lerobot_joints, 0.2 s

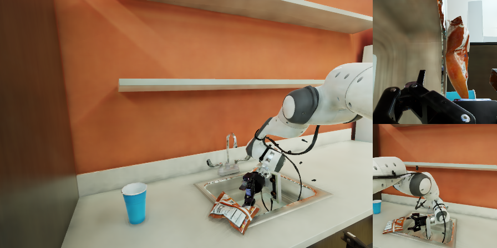R joints -22 72 1 -71 44 69 -66, 496 22 20, -47 88 -12, -5 11 99, 83. Camera -53 453 421, 92 -36 -13, -37 -93 -5
{"j1.pos": -21.9, "j2.pos": 71.6, "j3.pos": 1.4, "j4.pos": -71.2, "j5.pos": 43.6, "j6.pos": 69.2, "j7.pos": -65.8, "grip.pos": 100}

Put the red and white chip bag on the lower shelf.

{"j1.pos": -21.6, "j2.pos": 70.9, "j3.pos": 1.4, "j4.pos": -72.4, "j5.pos": 43.6, "j6.pos": 69.9, "j7.pos": -65.9, "grip.pos": 100}
